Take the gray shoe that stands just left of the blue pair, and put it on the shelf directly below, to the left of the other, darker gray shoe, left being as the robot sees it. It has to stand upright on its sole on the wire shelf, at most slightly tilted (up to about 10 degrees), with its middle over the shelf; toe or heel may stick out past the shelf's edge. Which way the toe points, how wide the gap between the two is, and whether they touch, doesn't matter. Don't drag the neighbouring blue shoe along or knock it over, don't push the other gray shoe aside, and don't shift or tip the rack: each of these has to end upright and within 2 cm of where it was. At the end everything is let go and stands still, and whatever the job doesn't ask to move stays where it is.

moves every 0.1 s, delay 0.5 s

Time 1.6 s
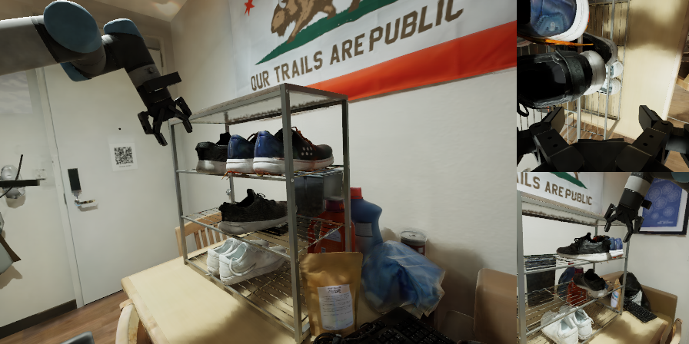C507 R442490426529591528437540433085

hold
hold
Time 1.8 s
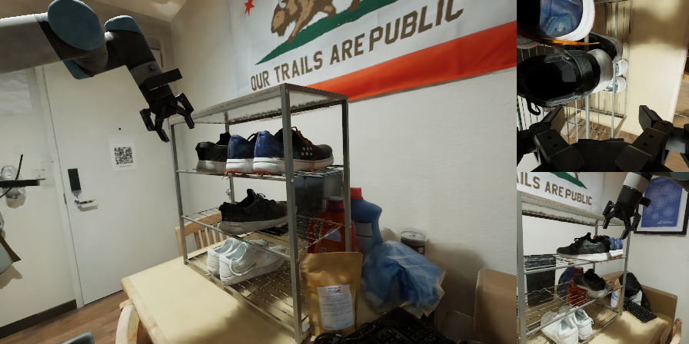C507 R442488428530591529436542436085

hold
hold
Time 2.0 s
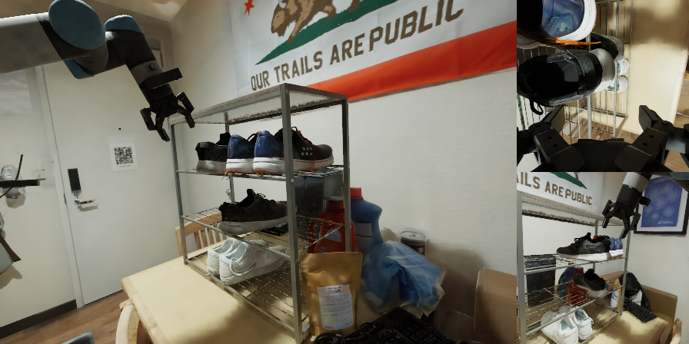C507 R443487428530591530435542437085

R506502499500496500464
R512503499500493500464
